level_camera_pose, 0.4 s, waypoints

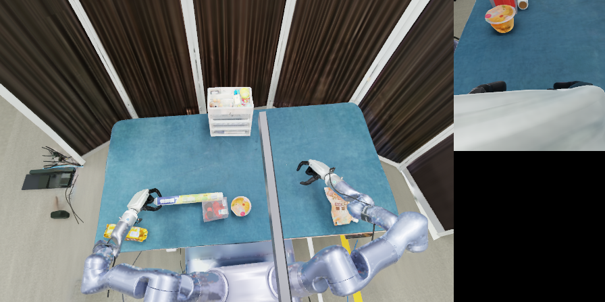R 315 1142 446, -77 63 -14, -8 12 99, 59, tips -4 87 124, -14 135 140, -22 84 85, -38 77 76, -54 79 68. L -315 1197 350, 82 57 9, -12 2 99, 36, tips -6 90 117, 8 121 141, 19 82 84, 32 76 70, 49 80 63. Camera 1256, -1 89 45, 100 1 0
R579786362423563486492512599059t500500500i500500500m500500500r500500500l500500500 L421799338582557509488502599036t500500500i500500500m500500500r500500500l500500500

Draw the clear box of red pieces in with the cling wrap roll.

R579786362424564487493512599065i500499500 L423804343581558506489506599000
